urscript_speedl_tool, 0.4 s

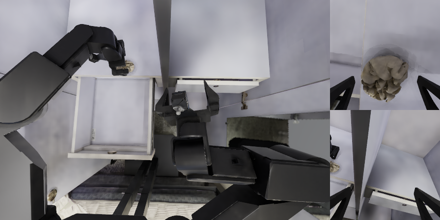R 50 328 90, -1 35 94, 95 -28 11, 99. L -209 561 274, -2 100 0, -18 -1 98, 100. Camera 590, -2 99 10, 100 2 0

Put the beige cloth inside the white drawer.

speedl(in_tool([0.000, 0.000, 0.000, 0.00, 0.00, 0.00]), a=5) # right
rq_move(2) # right
speedl(in_tool([0.002, 0.001, 0.000, 0.00, 0.00, 0.00]), a=5) # left
rq_move(0) # left
